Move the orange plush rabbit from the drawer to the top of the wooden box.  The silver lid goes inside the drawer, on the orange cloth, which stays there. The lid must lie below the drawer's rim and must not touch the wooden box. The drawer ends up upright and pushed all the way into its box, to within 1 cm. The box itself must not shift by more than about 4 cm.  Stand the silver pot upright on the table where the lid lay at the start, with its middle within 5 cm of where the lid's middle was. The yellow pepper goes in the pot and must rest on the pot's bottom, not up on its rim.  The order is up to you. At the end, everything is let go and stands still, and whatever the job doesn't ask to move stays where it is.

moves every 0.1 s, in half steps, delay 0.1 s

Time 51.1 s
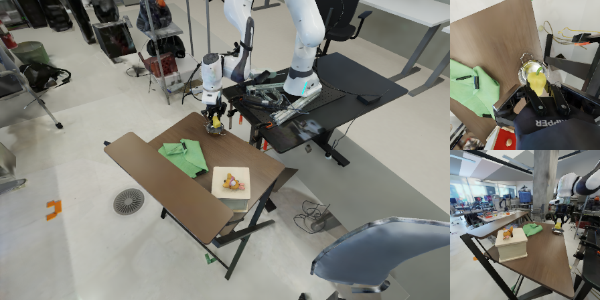C549 R486707475501600501584499554041e540560537

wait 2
R500520500
R500540500
R500554500
R495566497
R491570492
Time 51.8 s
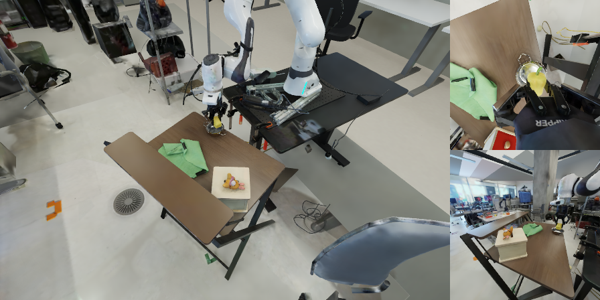C549 R487708477502600501584498554041e540560537

R488568487
R483562484497500505490
R481556485497500505490
R479546485498500507490
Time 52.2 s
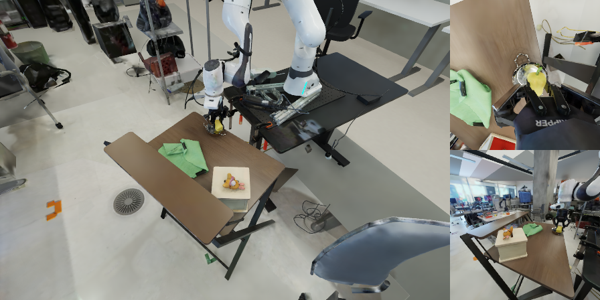C549 R488715477503600501584497555041e537564536

R479536485498502507490
R482528487498502507490
R483528486
R484528488
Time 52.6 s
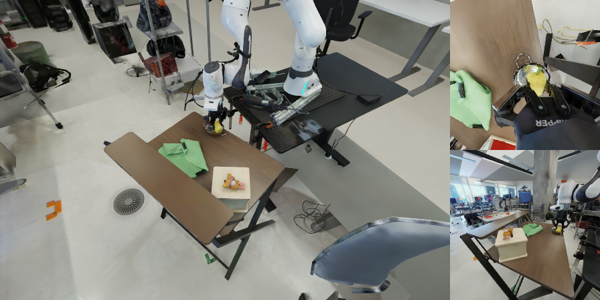C549 R488717477502600501584498555041e536566535

R484526488
R489524491
R491518492
R494508495
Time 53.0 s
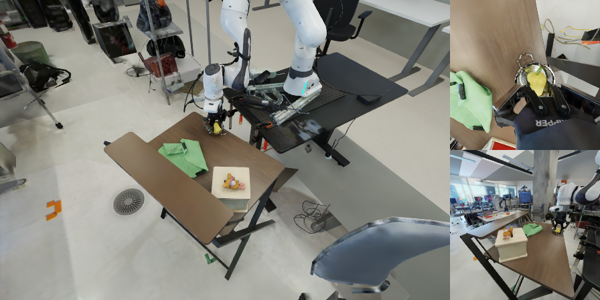C549 R486719476500600501584499554041e535567534

R499506498
R502506499
R502506501
R502506501
R502506501499500498514
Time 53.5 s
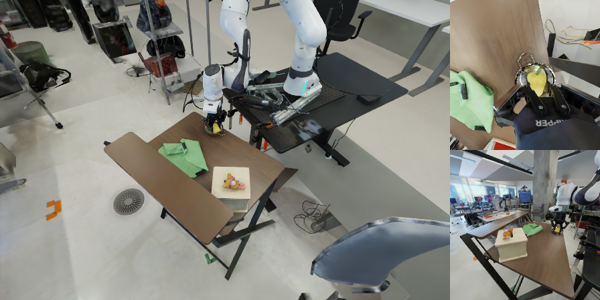C549 R485720475499600500584500554041e534568534

R502506501499500498511
R502506501499500498511
R502504501499500498506
R502474499
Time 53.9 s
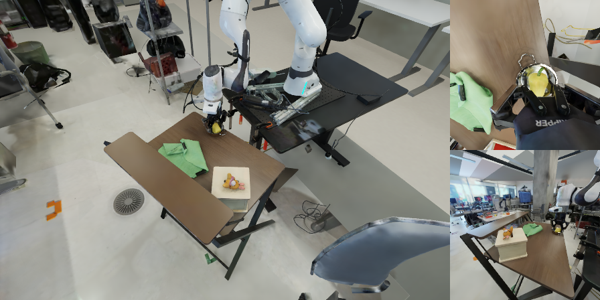C549 R486721476500600500584500554052e534569534

R500446500
R501416502
R504390505
R512366513503498497536
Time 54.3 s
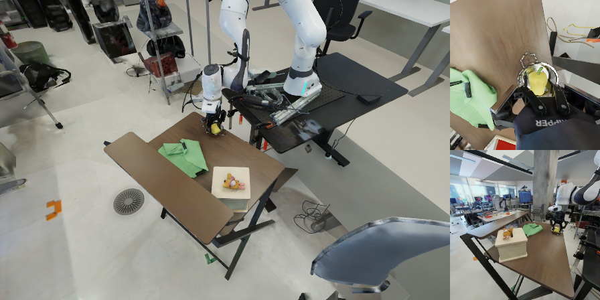C549 R484719474499600499584501554052e534568534

R521352521505498496536
R529366527507496496534
R534386530509496495524
R536424531509496495515
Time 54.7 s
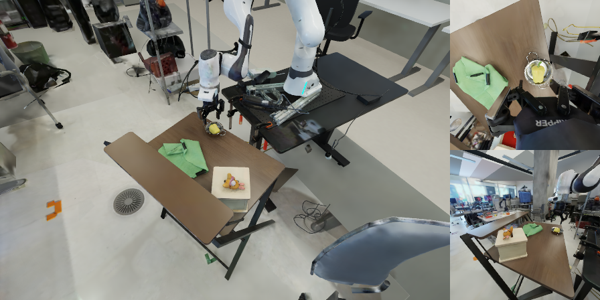C549 R481700472498600497585503553078e542558538

R536454529507496494506
R534476525507496494500
R532484524505498494500
R529484521505498494500
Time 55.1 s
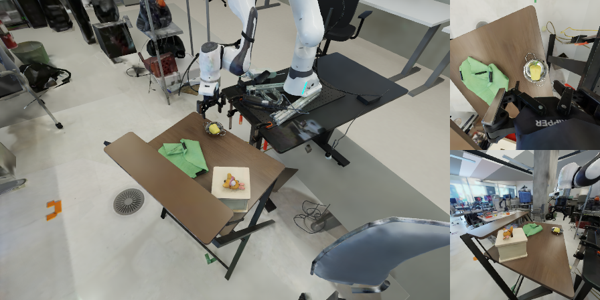C549 R482695473498600498584503553088e546554538

R526482519505498494500
R522482519505498494500
R514484513
R509490508
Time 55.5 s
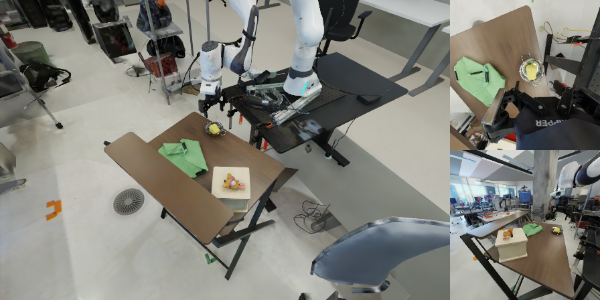C549 R485694475500600499584500554088e548552538

R503496503
hold
R499504496
R497504497
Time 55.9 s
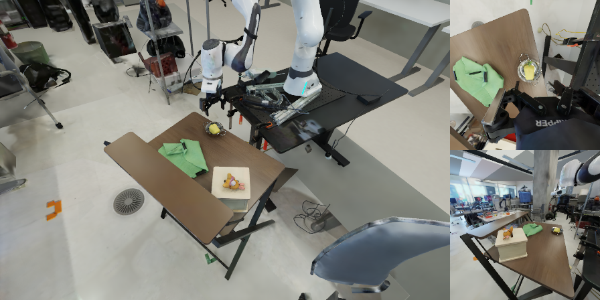C549 R486692476500600500584499554088e550551538

R497504497
R497504497
R497504497
R497504497
R497504497
R497504497
R497504497
R497504497
R497502497
R495502497
R495500497
hold
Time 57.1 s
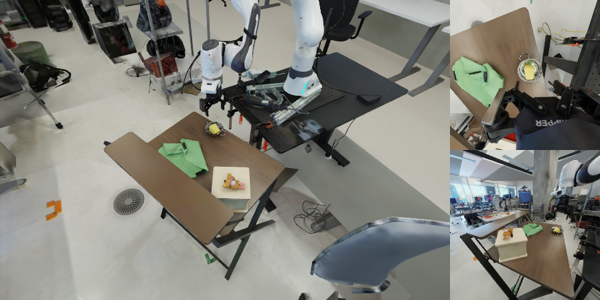C549 R486693476501600500584499554088e549551538

hold
hold
hold
hold
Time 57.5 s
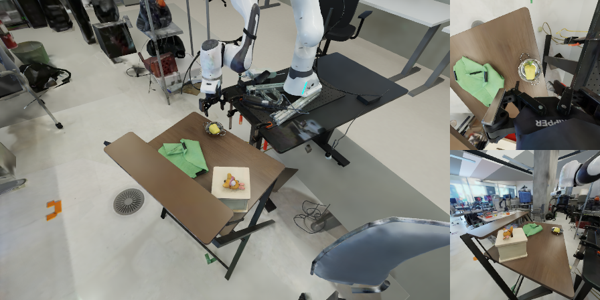C549 R485693475501600500584500554088e549552538

hold
hold
hold
hold
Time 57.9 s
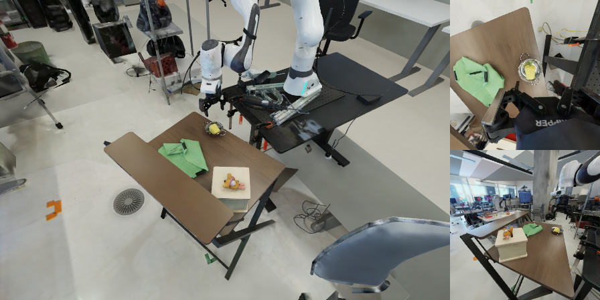C549 R485693475501600500584500554088e549552538

hold
hold
hold
hold
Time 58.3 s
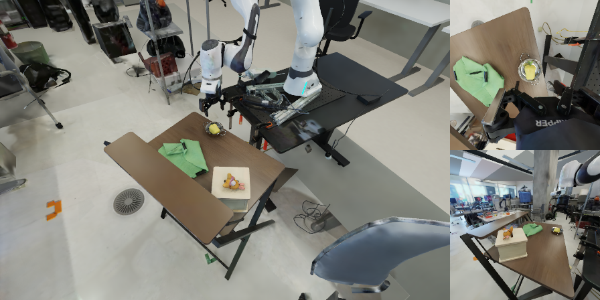C549 R485693475501600500584500554088e549552538

hold
hold
hold
hold
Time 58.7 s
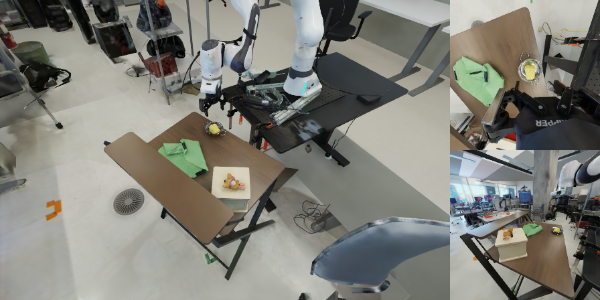C549 R485693475501600500584500554088e549552538

done
